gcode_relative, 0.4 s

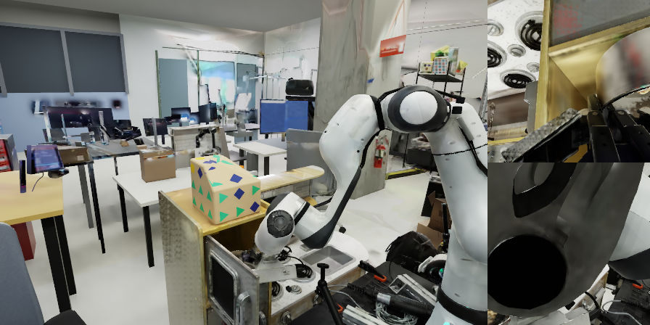R 490 312 271, 61 -23 -75, 36 93 0, 7. Camera -202 808 853, 81 -52 -26, -54 -84 0

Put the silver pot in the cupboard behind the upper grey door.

G91 G1 X27.5 Y0.7 Z-9.4 A-0.1 B-0.7 C-3.2 S0.0
